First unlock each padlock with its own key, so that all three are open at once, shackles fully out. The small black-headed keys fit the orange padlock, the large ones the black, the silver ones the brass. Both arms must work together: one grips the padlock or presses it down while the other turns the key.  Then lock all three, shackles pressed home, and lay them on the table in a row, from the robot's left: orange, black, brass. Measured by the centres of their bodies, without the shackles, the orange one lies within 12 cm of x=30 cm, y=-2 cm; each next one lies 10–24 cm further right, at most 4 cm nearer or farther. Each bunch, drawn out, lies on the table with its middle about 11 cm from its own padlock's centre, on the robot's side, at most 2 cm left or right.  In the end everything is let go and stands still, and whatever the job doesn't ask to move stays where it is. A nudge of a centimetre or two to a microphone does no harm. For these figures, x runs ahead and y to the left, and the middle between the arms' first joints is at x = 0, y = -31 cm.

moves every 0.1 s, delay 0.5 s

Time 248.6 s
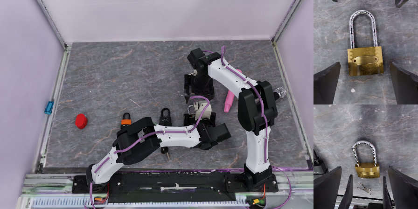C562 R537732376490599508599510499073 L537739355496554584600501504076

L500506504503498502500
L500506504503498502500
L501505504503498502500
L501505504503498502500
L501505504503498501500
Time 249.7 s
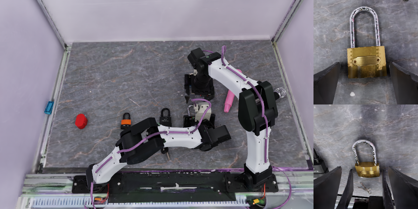C562 R537731376490599508599510499073 L537742356494553585600503506076

L500500500499500501465
L500500500499501501475
L499500499499501500484
L499500499499501500484
L499500499499500500484
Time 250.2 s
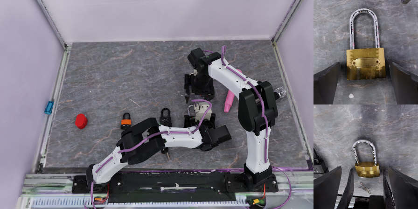C562 R537731376490599508599510499073 L537742356493552585600503507071

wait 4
L499499499
L499498499
L498495500
L496493501
L494492503
L491492506
L489494506
L488495507
L489497508
L492499508
L494500506
L494502506
L494502505
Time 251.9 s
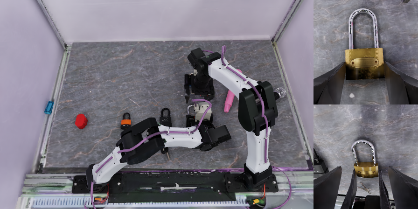C562 R537731376490599508599510499073 L536742356494552585600503506058

L494502505
L494502505500499500528
L494502505500500500528
L494502505500500500525
L496502503
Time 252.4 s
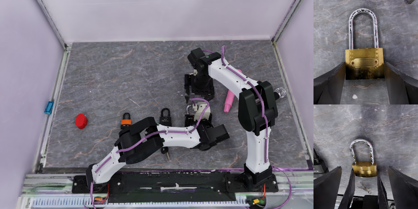C562 R537731376490599508599510499073 L536742357494553585600503505058

L497501501
L498501500
L498501499
L498501499
L498501499
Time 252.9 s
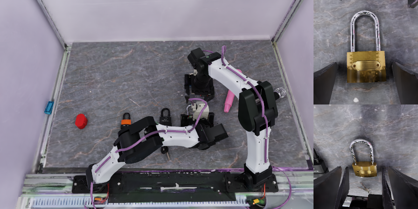C562 R537731376490599508599510499073 L535742358494552585600501506085

L498497499
L498493499500500500500
L498485499501500498500
L498477499502499496500
L500467500503499493500
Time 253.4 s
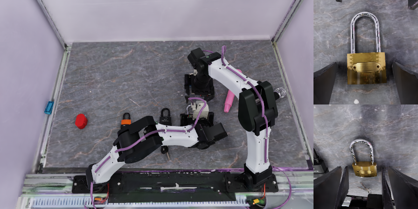C562 R537731376490599508599510499073 L535742358495552585600502505085

L504458502504499490500
L506463503505499490500
L507472503504499492500
L506484503503498495500
L505491502503498496500
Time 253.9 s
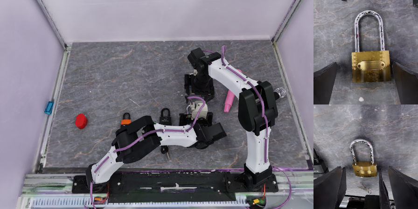C562 R537731376490599508599510499073 L533741357495553584600503504085

L505491502503498496500
L507490503503498495500
L506491503503498496500
L506490503503498496500
L506491503503499496500
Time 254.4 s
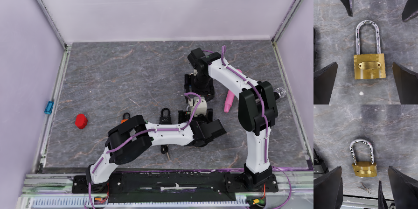C562 R537731376490599508599510499073 L533734357498553585600498504085

L506491503503499496500
L505492502503499497500
L504493502502499497500
L504494502
L501497501
L501499500
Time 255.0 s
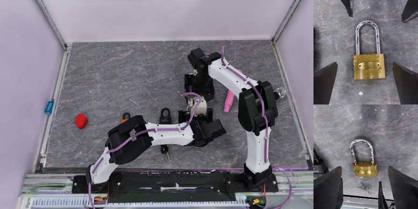C562 R537731376490599508599510499073 L533733358497552585600497505085

hold
hold
L485494501498501501473
L471487502495501501473
L446483505487503501481
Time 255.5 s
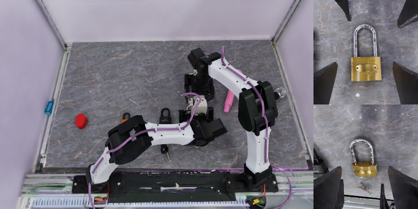C562 R537731376490599508599510499073 L534732358498551586600494506085

L428485509479505501500
L418495511469507503500
L419506508461511504500
L434520502454515505500
L444531493448519506500
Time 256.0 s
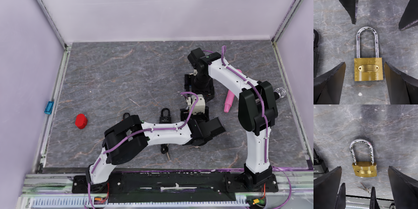C562 R537731376490599508599510499073 L531728359498551586599492507059

R503491491506500499500 L467536488445521505500
R506482482512501498500 L486533488445521501500
R498480466525502496500 L508540484448520500500
R483477460537502496500 L519546477451518500500
R462484460546502496500 L524544470461515500500
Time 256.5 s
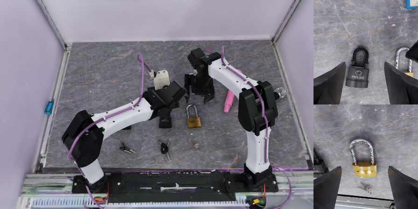C562 R537731376490599508599510499073 L500717371500573568599489512059

R449492468549504497500 L524538469470511500500
R439502480550509498500 L513526469479508500500
R435507487551512498500 L509516474485506500500
R438508501546514500500 L506512478488505499500
R443510511541514501500 L504511481489505499500
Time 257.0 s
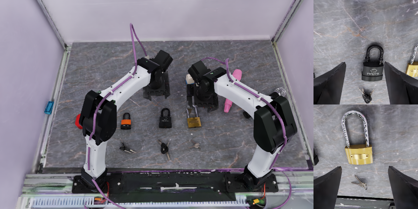C562 R538727360495597526600505502073 L497725379506596526600493504059

R461509526531514502500 L504511483490504499500
R469500535525512505500 L504511484490504500500
R480491530518509506500 L503511486492504500500
R488489522513506505500 L503509489494503500500
R494490516510505504500 L502505492496502500500
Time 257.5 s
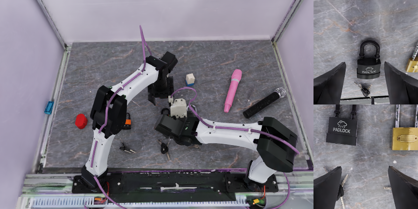C562 R513731343497572569599495509073 L500731376506599512600494501059

R497494512508504502500 L500502495
R498495511507503501500 L499502498
R499496510506503501500 L498502500
R499497508505503501500 L498502500
R500499506503502500500 L498501501
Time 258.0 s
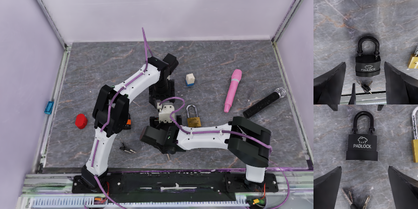C562 R504734349502558581600496501073 L502733372507600505600493498059

R500500503 L499501500
L498502500
L499501500
L499501500
hold
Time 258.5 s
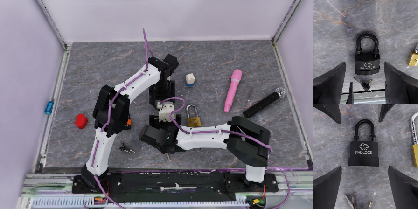C562 R503732351503554584600497499073 L502733371508600503600492497059

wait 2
R500509503 L502509500
R500517507 L504516501500501500500
R500518507 L504516501
R502521506 L507518502501502500500
R503522503 L509516504502503499500
R504520501498498497500 L509512505503503498500
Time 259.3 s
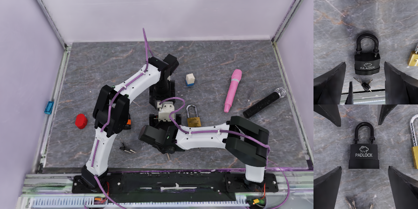C562 R503732352503552585600498498073 L502733371508600503600492497059

R505522500498498497500 L507511504502502498500
R506521499498498497500 L505509504502501498500
R506518498498498497500 L504506504502501498500
R506517497497498496500 L504507504
R506516497497498496500 L504509504
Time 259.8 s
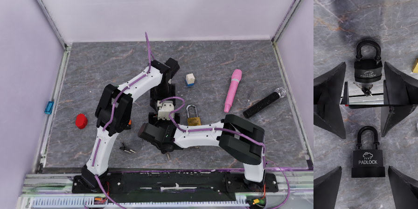C562 R502736355504551586600501495073 L502739371506600501600494497059

R506516496497498496500 L504509504
R506515496497497496500 L503509503
R506513496497497496500 L503508503
R506512495497497497500 L503507503
R507512495497498496500 L503505504
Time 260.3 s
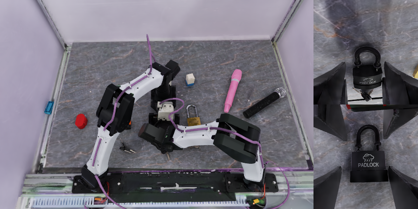C562 R502740356504551586600501495073 L503742371506600501600494496059

R507512494497498496500 L503503504
R507512494497498496500 L504502504
R507511495497498496500 L503501503
R504508496498498498500 L503501503
R501504497 L503501503
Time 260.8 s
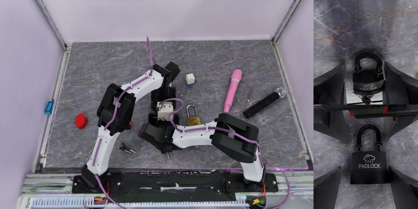C562 R501741357504551586600501495073 L503745371506600501600494496059

R501503497 L502500502
R502503497498499498500 L502500502
R502503497498499498500 L502500502
R502503497 L502500502
R502503497 L502500502
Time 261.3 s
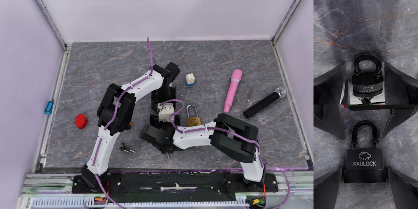C562 R503743356504551586600499496073 L503745371507600502600493496059

R502503497 L502500502
R502503497 L502500502
R502503497 L502500502
R501502498 L502500502
R501502498 L502500502
R501502498 L502500502
R501502498 L502500502
R501502498 L502500502
R501502499 L502500502
R501501499 L501500502
R501502499 L502500502
R501502499 L502500502
R501501499 L501500502
R501501499 L502500502
R501501499 L502502502
R501501499 L501504502
R501501499 L502504502
R501501499 L501504502
R501501499 L502504502
L501504502
L502504502
L501504502
L502504502
L502504502
L502504502
L502504502
L502504502
L501504502
L502504502
R501501499499500499466 L502502502501500500467
R501501499499500499466 L501500502501500500467
R502501500500500499475 L501500501501500500476
R502501500501500499483 L500500499500500500485
R502501500501500499483 L499500499500500501485
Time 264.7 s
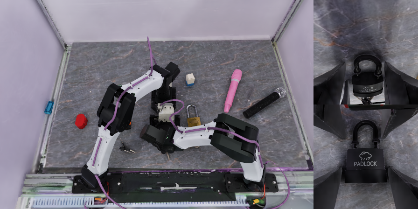C562 R503743356504551586600499496073 L503745371507600502600493495059

R502501500501501500483 L499500499500500501485
R503501501 L499500499
R502501501
R502501501
R502501500
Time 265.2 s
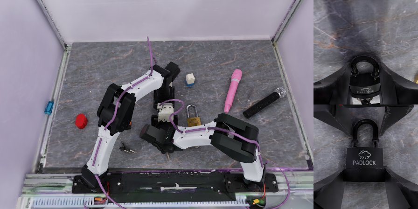C562 R502743356503552585600499497057 L504745372508600503600492495042

R502501500
R502502500
R502502500
R502502500
R502502500
R502501500 L499498499500500504490
R502500500 L499496499500500508490
R502500501 L498495496500500511490
R502500501 L498494494500500514490
R502500503 L498494490500499510490
R501499504 L498495488499499507490
R501500504 L498496487498499503490
R501500504 L498496484496499502490
R501500505 L498497481496499502490
R501500505 L497497481496499501490
R501499506 L497497479495499502490
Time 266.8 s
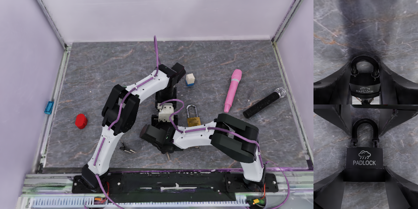C562 R502743356503552585600499497057 L504745372497600506600504494042

R502499506 L497497478494499502490
R501499506 L497497479494499503490
R502499506 L497497479493499503490
R502499506 L496497479493499504490
R502499507 L497496479493499504490
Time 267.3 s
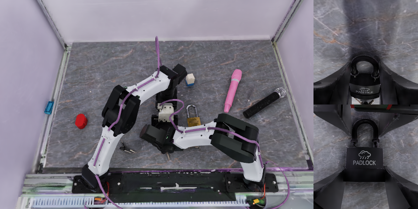C562 R502743356503552585600499497057 L504745372495599509600506494042

R502499507 L497496479492499504490
R502499506 L497496479492499505490
R502499506 L497496480492499504490
R502499506 L497496481492499505490
R501499506 L498496483492499504490
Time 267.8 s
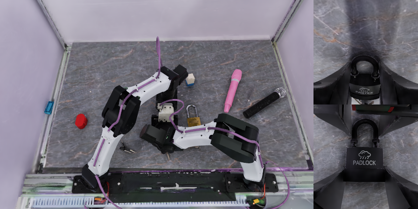C562 R502743356503552585600499497057 L504745372493599511600508494042

R501500506 L498496485493499504490
R501500506 L498496485493499503490
R501500506 L498496485493499503490
R501500506 L498496485494499503490
R501500506 L498496485494499504490
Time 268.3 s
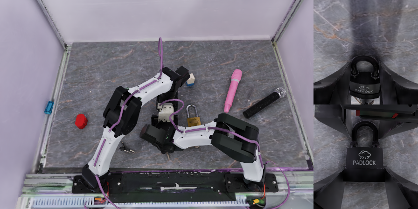C562 R502743356503552585600499497057 L503744371489599511599512494042

R501500506 L498497486494499503490
R501500506 L498497489495499502490
R501500506 L498497492496499501490
R501500506 L498497492496499500490
R501500506 L498497492496499500490
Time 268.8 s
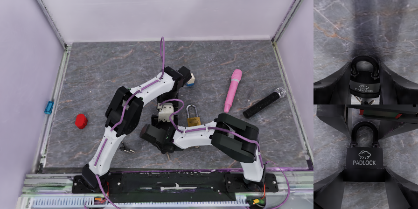C562 R502743356503552585600499497057 L503744370486598510599515494042

R501500506 L498497492496499500490
R501500506 L498497492496499500490
R501500506 L499497492496499500490
R501500506 L498497493496499500490
R501500506 L498497493497499500490
R501500507 L498497493497499500490
R501500507 L498497493497500500490
R501500507 L498497493497500500490
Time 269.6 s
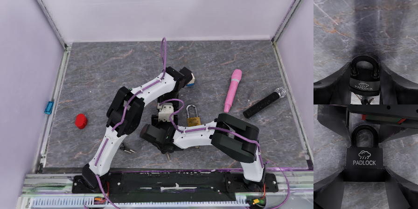C562 R502743356503553585600499497057 L503744369484598508598516494042

R500500507 L498497493497500500490
R500500507 L498497493
R500500507 L498497493497500500490
R500500506 L498498496497500499490
R500500505 L498498498497500498490
R500500503 L499498501497500498490
R500500501 L499498503497500498490
L499498504497500498490
R500501501 L498498505498500498490
L498499504
R499502502 L497499502
R500502502 L498499502499500498530
R500502502 L498498502499500498530
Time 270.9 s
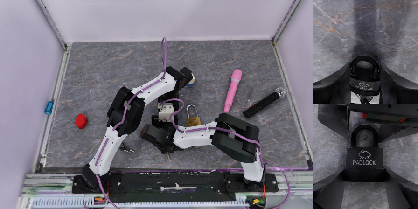C562 R503743356503553585600498497057 L504744368484599507599516495042

R500502502 L497496505501500498525
R500502502 L494495518507501500500
R499502502501501501528 L493489529511501500500
R500502502501501501528 L493483535513501500500
R499502502501501501525 L494475540514502500500
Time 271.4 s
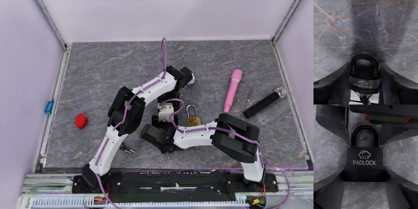C562 R503743355503553585600498498057 L504744366485599501599515495057

R496502501 L493472542515502501500
R496498501501500504500 L490474542514502502500
R496494501501500505500 L486479540512502503500
R496487501502500507500 L484492537511502505500
R495481501502500508500 L483501534510502505500
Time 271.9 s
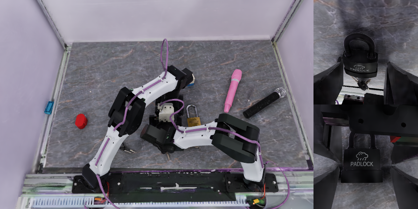C562 R504743356505552585600496497081 L506740361487599492599512494070

R495479502502500508500 L484506533511502505500
R493475503504501509500 L485507535512502504500
R491471506505502510500 L487506537513502502500
R490469507506502511500 L488506538513502502500
R489466509507503512500 L489506537513502502500
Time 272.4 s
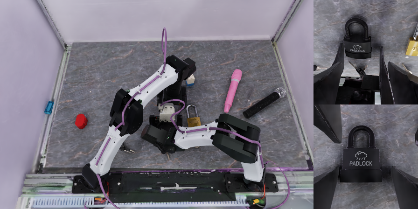C562 R504743355504552585600497497083 L508729363490599495599510495070

R487464510508503513500 L493506533513502502500
R486461511509503514500 L498505526512502501500
R485460512510504515500 L502502518510502501500
R484460513511504515500 L502501512507501500500
R483461514511504515500 L502500506504500500500
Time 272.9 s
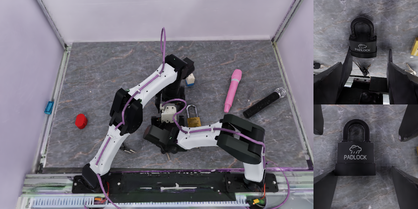C562 R506743353503556583600496499083 L505729364488599494599512494070

R483463515511504515500
R483463515511504515500
R483463515511504515500 L499499497
R482463515511504515500 L499499497
R482465514511504514500 L499499497
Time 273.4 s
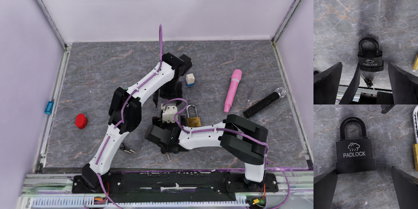C562 R507742352503557582600495500083 L503730372486599503599514494070

R484472513510504512500 L499499497
R487481511507504509500 L499499497
R489488509505503507500 L499499497
R491491506503502506500 L500499497
R495497503501501503500 L500498498
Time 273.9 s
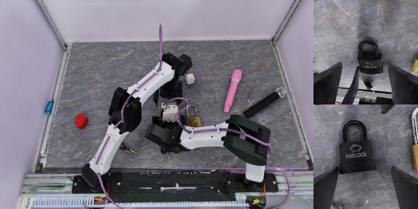C562 R507738353501556583600498500083 L504731372486599505599514494070

R498501500 L501497499
R499502499 L501496500
R500503499 L502496500
R502505498 L502496500
R502505498 L502496500
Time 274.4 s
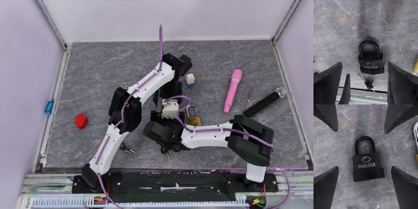C562 R503732356499549587600507497083 L503731372485599504599515494070

R502505498 L502496501
R502505498 L501496501
R502505498 L501496501
R502505498 L501497501
R502504499 L501498501
R501504499
R501504499
R500503499
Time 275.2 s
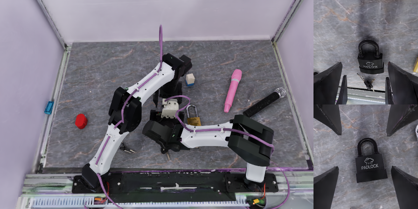C562 R503731356499549587600509497083 L503731372486599503599514494070

R500502499
hold
hold
hold
R514496498497500500476 L494492499499507500519
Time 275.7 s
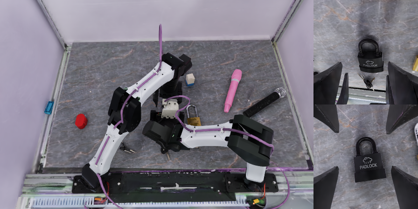C562 R503732356499549587600508497083 L503730372486599504599514494070

R528492495495501500476 L487483497498513500519
R551484492491502500482 L477479494498524500514
R569475490489504501500 L468477490497533499500
R576470488487504502500 L459483488496540500500
R578473485486504501500 L459490492496543499500
R579481481484503499500 L461499496496545499500
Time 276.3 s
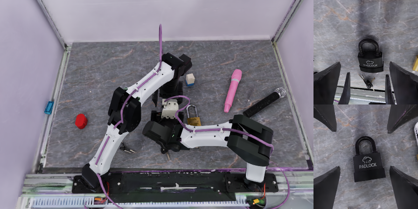C562 R504733355500550586600507497069 L503730372487599504599514493081

R580487479482501496500 L464504496496546498500
R580489477481500495500 L465507496495547498500
R579489476480499495500 L465507496496547498500
R578490474480498495500 L466508497496547497500
R576490473479497495500 L465511497496547497500
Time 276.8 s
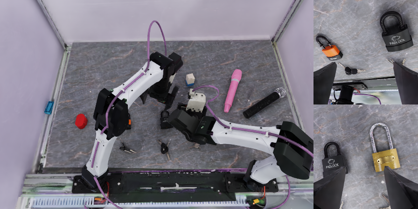C562 R531719354503561580598512487061 L489721366490599505588511453088

R572487473480495496500 L466515497496547497500
R567482476481494498500 L466520496496547497500
R564478478483492500500 L470526496496544497500
R562477479483491501500 L474530498496541497500
R553479481485489501500 L484533501497532497500
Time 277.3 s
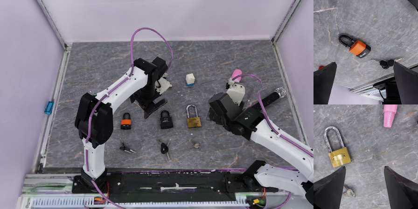C562 R564711350512574566596507474061 L474721362494600503554505416088

R544482484486488502500 L492535502498524498500
R530488488489487502500 L499526503499516498500
R521491491492487503500 L502517503499510498500
R509494494496489502500 L503510503499506498500
R501494497500491501500 L502509500498504498500
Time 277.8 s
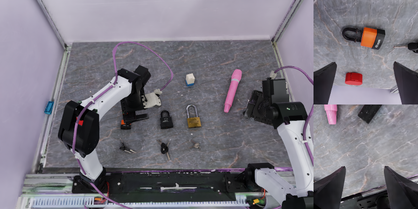C562 R595702343519585549593501463061 L461728359497600499511499401088

R496496501501492501500 L500509498497503499500
R495496502502494501500 L500509497497502499500
R496496503502495501500 L499509496497502500500
R497496504502496501500 L499508496497501500500
R497496503503497501500 L499506497
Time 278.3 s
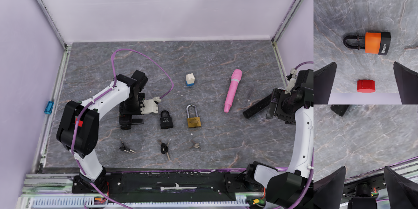C562 R606700340515591538595498468061 L461733360499600501500501400088

R498497503 L500504499
R499498502 L499504499
R500498501 L499503499
R501498501
hold
